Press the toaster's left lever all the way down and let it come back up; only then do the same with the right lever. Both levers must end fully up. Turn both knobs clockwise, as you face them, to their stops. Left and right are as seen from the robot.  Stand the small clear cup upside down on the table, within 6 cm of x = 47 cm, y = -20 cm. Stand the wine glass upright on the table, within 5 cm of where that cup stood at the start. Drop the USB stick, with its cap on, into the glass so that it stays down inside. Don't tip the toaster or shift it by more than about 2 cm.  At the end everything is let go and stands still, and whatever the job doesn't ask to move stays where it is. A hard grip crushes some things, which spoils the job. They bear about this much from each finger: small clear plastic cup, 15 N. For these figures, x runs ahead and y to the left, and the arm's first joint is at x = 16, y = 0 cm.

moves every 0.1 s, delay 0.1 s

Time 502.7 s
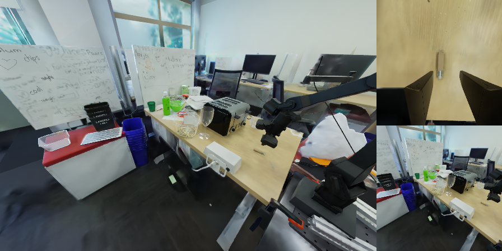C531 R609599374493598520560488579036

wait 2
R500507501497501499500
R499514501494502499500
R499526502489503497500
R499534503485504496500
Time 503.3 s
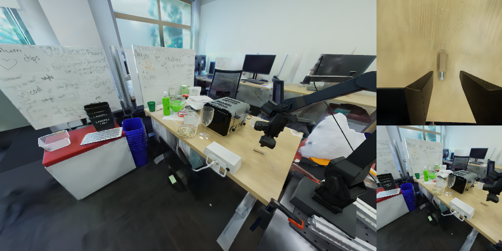C531 R609603375495599514561492579036

R499532502488503497500
R499526502493502499500
R500518501
R500512501
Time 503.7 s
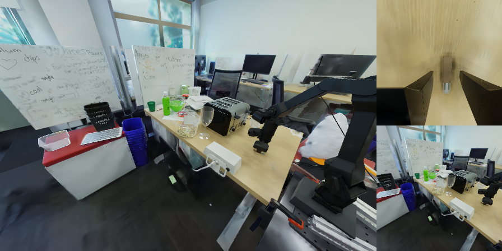C531 R609615375499600500564500577036

R500505500501500500495
R499502500500500500495
R500500500500500500490
R501500501500500500490
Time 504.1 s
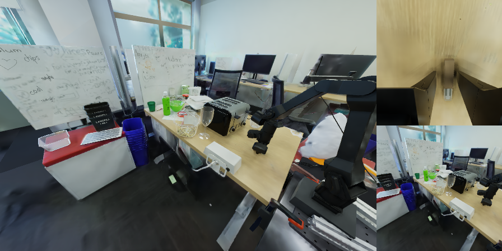C531 R609617375499600500564501577028

R500500500500500500495
R500500500500500500493
R500500501500500500491
R500500500500500500494
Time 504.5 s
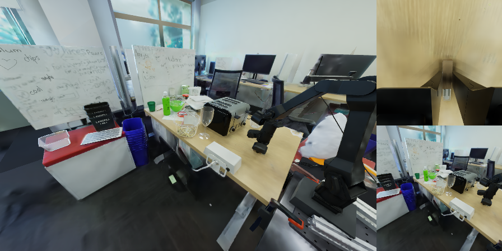C531 R609617375499600500564501577011

R500500500500500500495
R500500500500500500495
R500491499500500500495
R500482499500500500505
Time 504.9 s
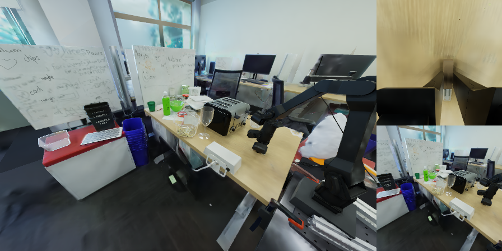C531 R609617375499600500564501577009

R497468502502500500500
R493460504503499501500
R478454511507498503500
R467453516510498504500
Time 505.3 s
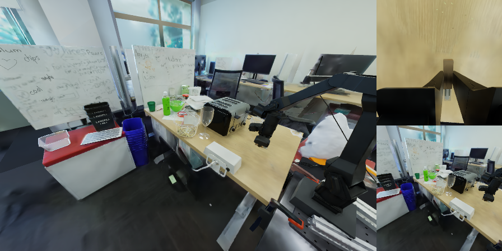C531 R606602377498600504563498578009

R458452520511498506500
R457453521511499507500
R459454520511500507500
R460456520511501508500
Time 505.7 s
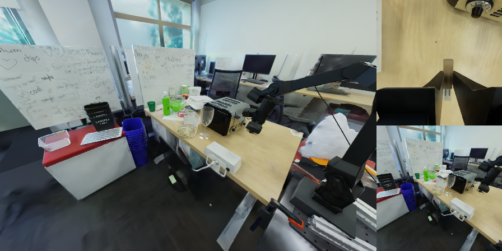C531 R590586384490598517562492578009

R460455520510501508500
R458454521510501509500
R458458520509501510500
R459463519509502511500
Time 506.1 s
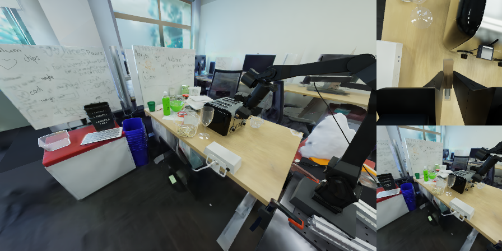C531 R571566394477592533564489576009

R456474521509503512500
R452482524509503513500
R450488525508503514500
R450489525508503515500
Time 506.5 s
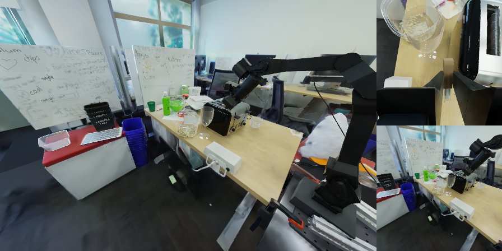C531 R555559401466583543569491572009

R452490523507504515500
R454490522506503515500
R465493517505502512500
R475495512504502508500
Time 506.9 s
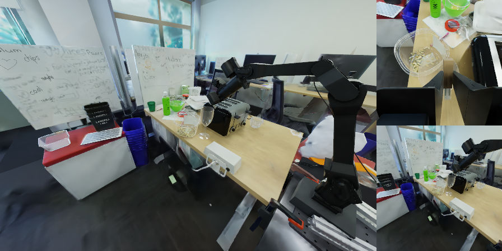C531 R534556411451569553574500568009

R488497506502501504500
R495497502
hold
hold
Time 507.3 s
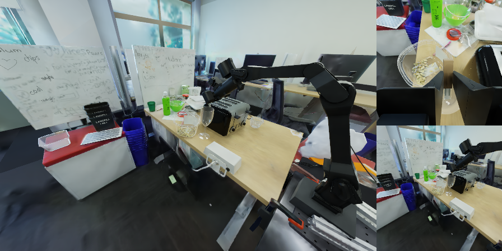C531 R531556413450567555574501567009

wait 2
R500507501
R500513501
R500523500
R500528500
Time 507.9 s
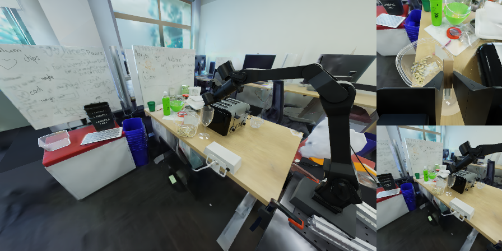C531 R531559413450567555574501567009

R500526500
R500519500
R500510500500500500520
R500503500500500500520
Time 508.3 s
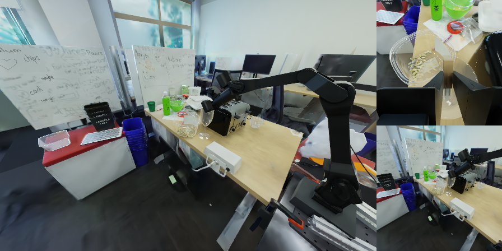C531 R531568413450567555574501567012

R500501500500500500513
hold
hold
hold
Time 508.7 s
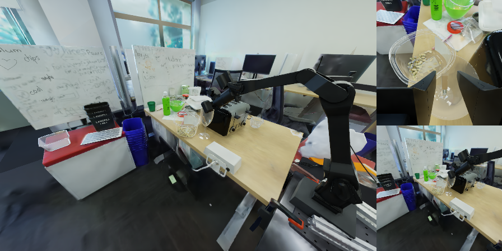C531 R531569413450567555574501567028

hold
R505493494
R511485488
R521475481
R528470477
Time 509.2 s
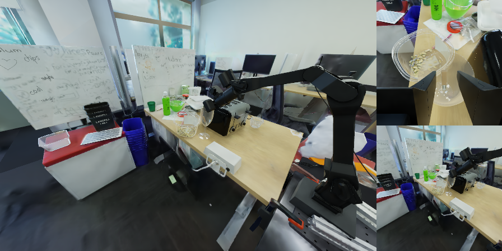C531 R534565409450567555574501567028

R542485484503501502495
R553499492505502504495
R564512498506504505490
R569514499507505506490
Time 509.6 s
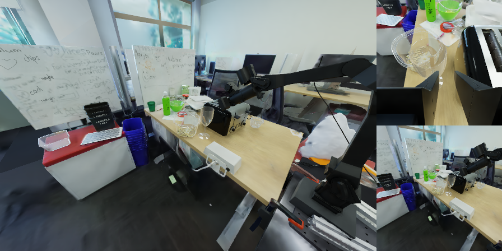C531 R556561404448562559576501565019

R570515500508505506491
R569515500508506505500
R552510499506505504500
R535506499504504503500
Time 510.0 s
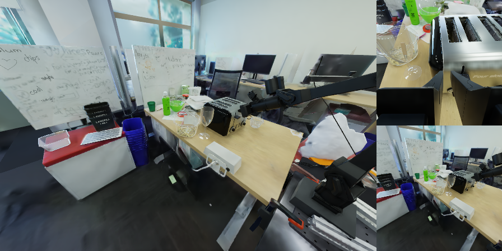C531 R583566405450552569581501558010

R514502499
R505500500
hold
hold
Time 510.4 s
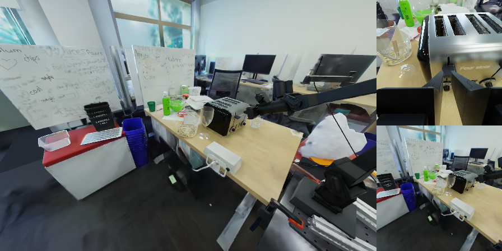C531 R586567404450550571582502557010

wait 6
R498506507500500500495
R496511515500500500495
R494520523
R492527526
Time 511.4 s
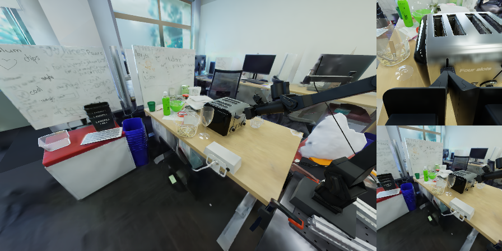C531 R585571409450550571582502557000

R494533519
R496534510
R498537503
R499540501
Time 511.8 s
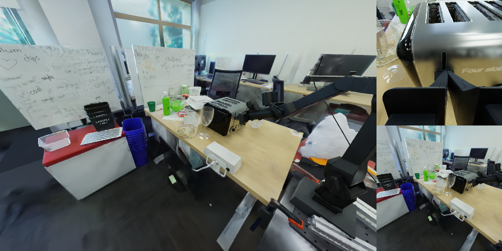C531 R583582415449548571582501557000

R500536499
R500528499
R499518499
R500513499
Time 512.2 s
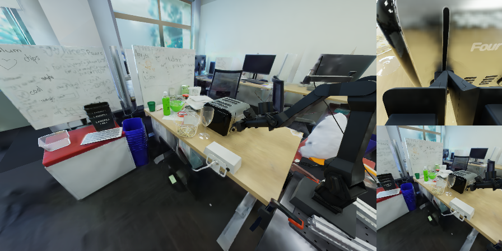C531 R583593415449548571582501557000

R500508499
R500506498
R501497498
R501489497
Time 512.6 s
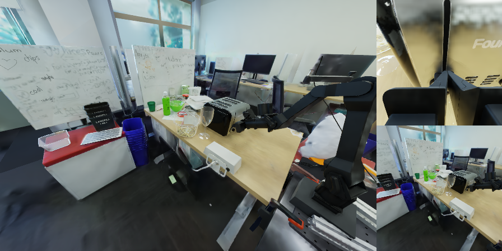C531 R583594415449548572582501557000

R500472498
R501460498
R504457502500501500500
R509461505500503499500
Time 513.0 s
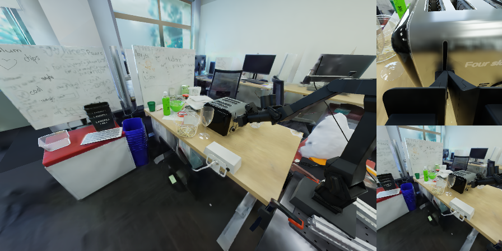C531 R583582415449549571582502557000

R526476519500508499500
R542489531500512500500
R549497538500513500500
R547499537500512500500
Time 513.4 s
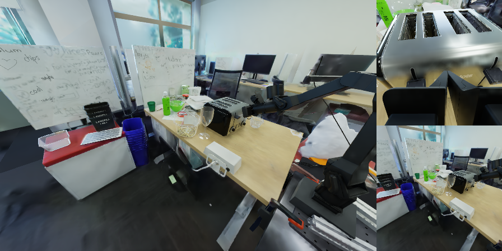C531 R597573426460549577589501545000

R540505532500510500500
R534510527500509500500
R518522515499505500500
R506530506
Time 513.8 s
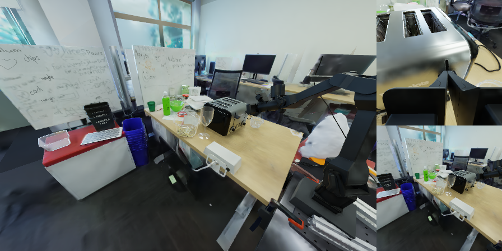C531 R611577436470549582594501534000

R500537501
R500541500
R500536499
R500529499
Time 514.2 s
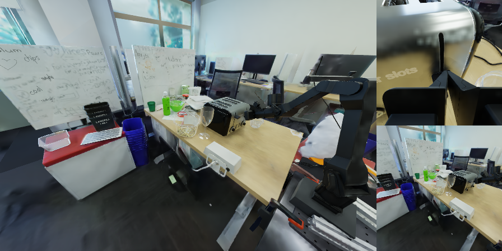C531 R611590437470548582594501534000

R500520499
R500515499
R500509498
R500506498
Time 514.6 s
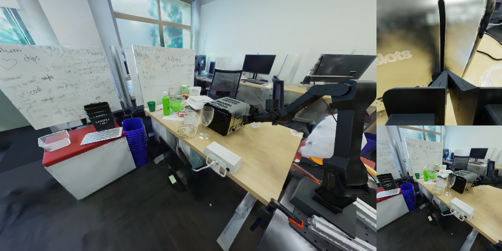C531 R610594437469548582594501535000

R500499498
R500490497
R500473497
R500459498
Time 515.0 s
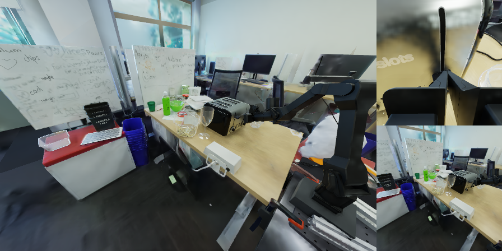C531 R610589436469549582594501534000

R501460491500500500530
R502467483500500499530
R493497470502493494518
R484520460505487488500
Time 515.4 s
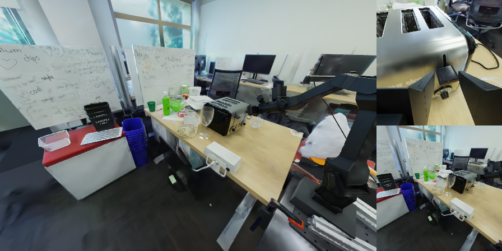C531 R610577430469549581593499536032

R470536461509480483500
R463539466511476481500
R460541469513474480500
R461542469514474480500
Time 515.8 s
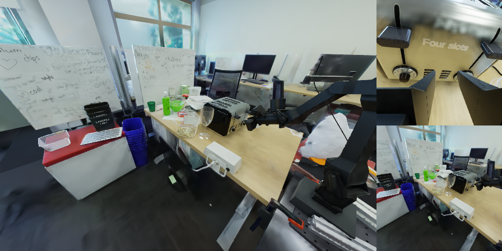C531 R599590417457547577577474559030

R470533476511480486500
R479523483508486490500
R490511492504494496500
R497504497
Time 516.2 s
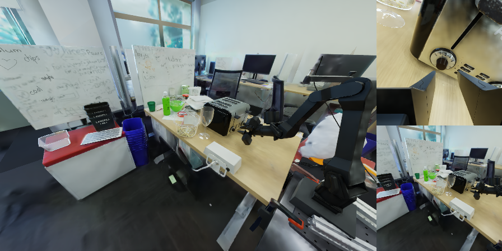C531 R588601408446545571553453570030

hold
hold
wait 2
R497503503
R495505506
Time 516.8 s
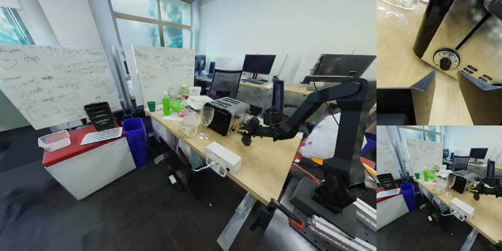C531 R587602408446545571552452571030

R491507513
R489509517
R490507515500500500495
R493505511500500500495
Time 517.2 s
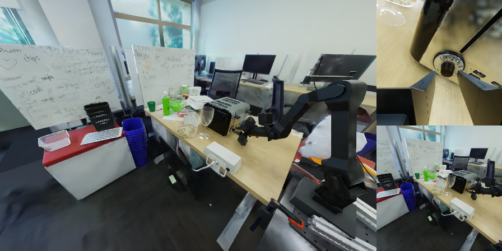C531 R584605413445545571552452571028

R496503505500500500495
R498501502500500500495
R500500500495504507495
R499500499490508514495
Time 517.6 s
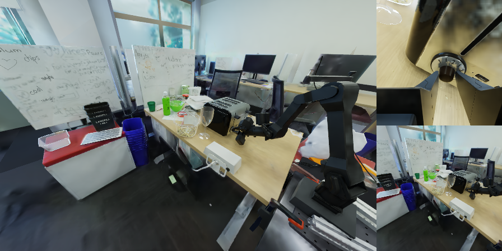C531 R583606415446545571555455571022

R500500500481516527495
R500500500474521536495
R500500500471523540508
R501500501471523540500
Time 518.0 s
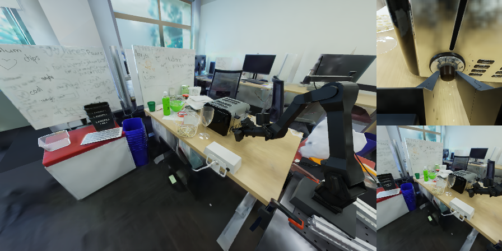C531 R582606414445545571579500561020

R500500501478518531500
R501500501484513522500
R501500500492507510514
R502499500496503504508
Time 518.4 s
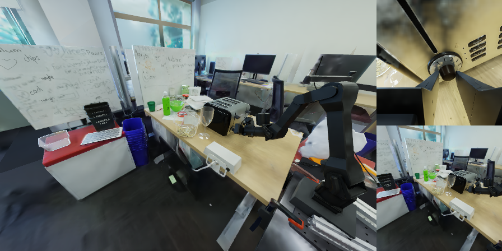C531 R582606414445544571582545536023

R502500500504498494500
R500499500509493488495
R501500501519485473500
R499500501528478462500
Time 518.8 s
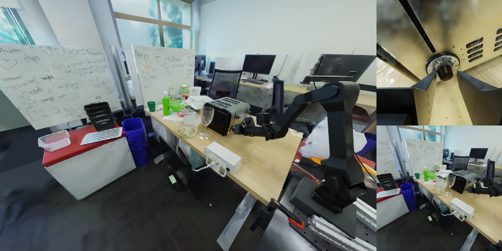C531 R583606414446545571584528546028

R499500501532474457500
R499499502532475458500
R500500501523482469495
R500500501515488479495
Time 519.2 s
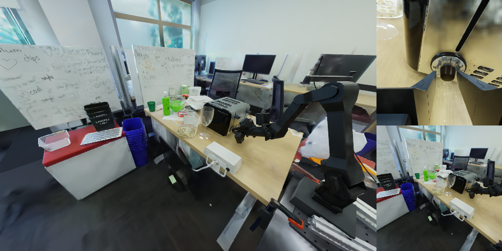C531 R583606414446545571558460571024

R500500501506495491495
R500500501502499497495
R500499501496504506495
R499499500492506512495
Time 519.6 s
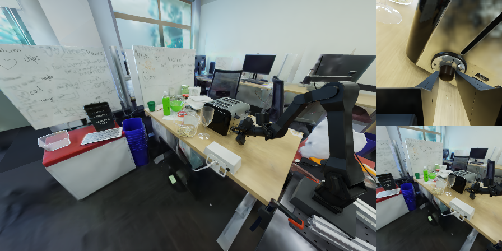C531 R583606415446546571554455571021

R499500500483514525508
R500500500475520534500
R500499500471523540500
R500500500471523539500
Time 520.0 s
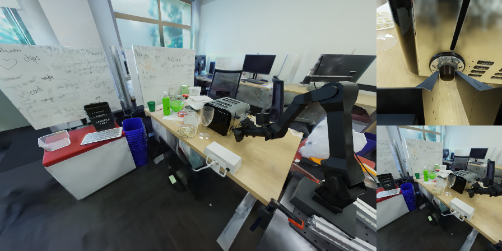C531 R583606414445545571578496563021

R500500500479518529500
R500499501486512519500
R501499500492507512514
R502498499493506510507
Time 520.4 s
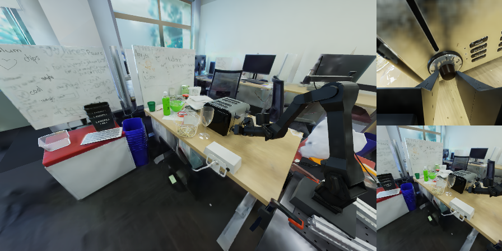C531 R582606414445545571583542537026

R503498499494505508500
R502498498495505507495
R502499498497503505500
hold
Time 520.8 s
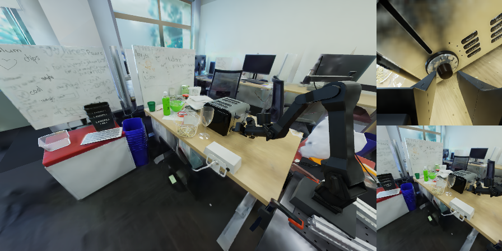C531 R583606413446545572580553527028

hold
hold
hold
R504497496503497495500
R506493492507494491500
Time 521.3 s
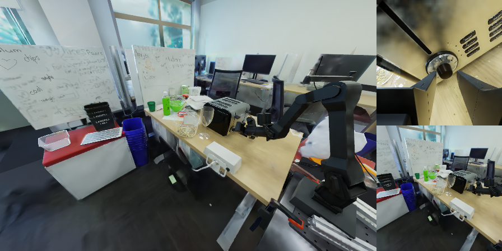C531 R584605413446544571581552529028

R519493497515491478500
R531493504521488469500
R545495524526486458500
R553498539527485452500
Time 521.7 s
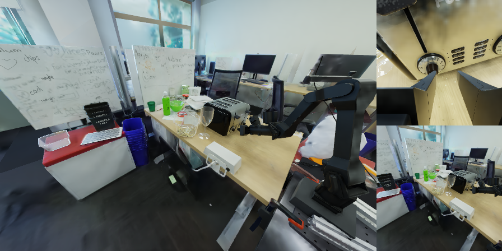C531 R593603414450545574586515549028

R550500544525486454500
R543502539520487459500
R521507531511492475500
R505510526505497488500
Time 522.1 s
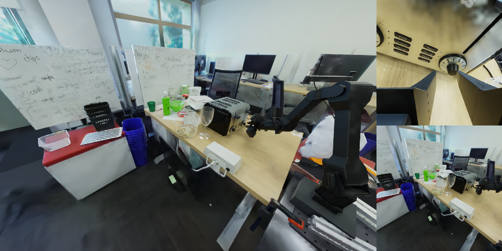C531 R612603432462547580561447560028

R495510518501499498495
R496506512500500499495
R498504505499500500495
R499502502500500500495
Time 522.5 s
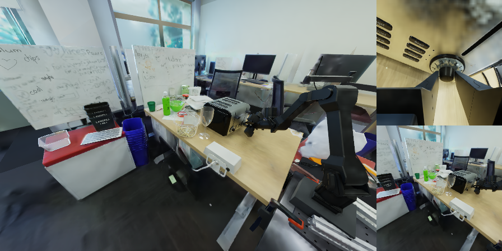C531 R610606437463547580560447560021

R500501500497504508495
R500501500493509515495
R500501500487515528508
R501501500484520536500
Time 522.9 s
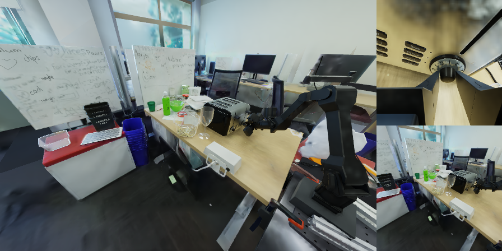C531 R610606436462547580571460558020

R501500500482523542500
R500501500481524544500
R501500500485519534500
R501500500489513524500
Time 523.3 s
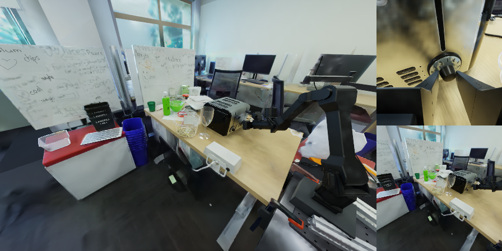C531 R610606436462546580592526529022

R502501500494507511514
R502500499497503505507
R502500499503497494500
R500499500507493487495
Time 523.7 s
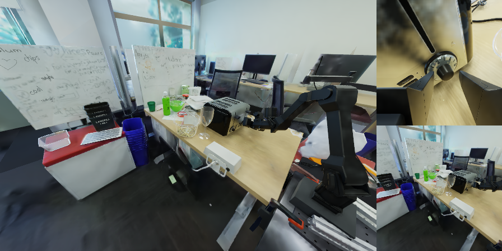C531 R610606436462546580591535523029

R500501501513485471500
R499502501518478458500
R500501502520475453500
R500501502519476456500
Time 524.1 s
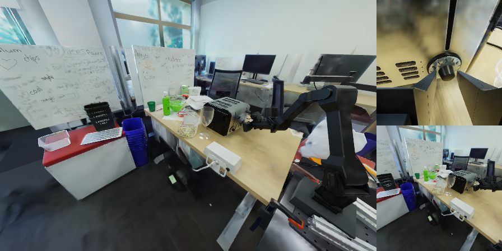C531 R610606436462546580587488548028

R500501501514483468495
R500501500510488478495
R499502499504495491495
R499502500501498497495
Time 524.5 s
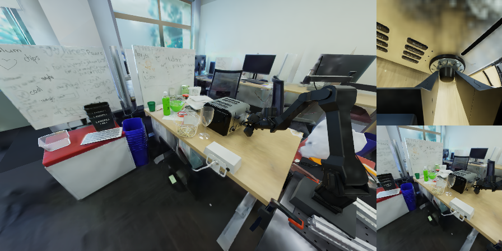C531 R610606437462547580559446559022

R500501500497503506495
R500500500494507512495
R500501499487515528508
R501501499482521539500
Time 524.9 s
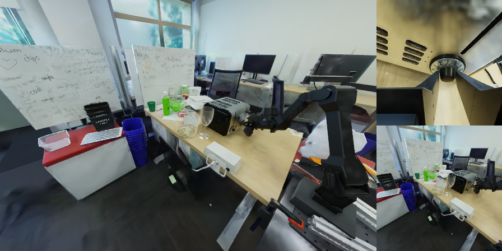C531 R610606437462547580574463557020

R500501500481523542500
R501500500482522540500
R501500500487517530500
R501501500491512520500
